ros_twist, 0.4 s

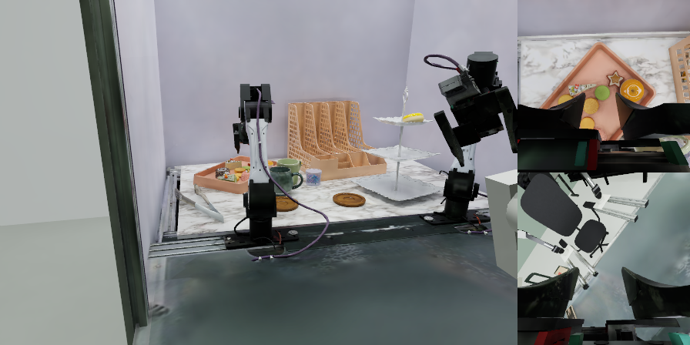R -282 -91 297, -76 56 -34, 65 61 -45, 88. L 591 241 107, 77 0 -64, -1 -100 -1, 62. Camera -875 492 478, 93 -19 -30, -20 -98 0

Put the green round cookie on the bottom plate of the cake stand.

right_twist: {linear: {x: 0.000, y: 0.000, z: 0.000}, angular: {x: 0.00, y: 0.00, z: 0.00}}
right_gripper: {position: 0.088}
left_twist: {linear: {x: 0.000, y: 0.000, z: -0.002}, angular: {x: 0.00, y: -0.01, z: 0.00}}
left_gripper: {position: 0.063}
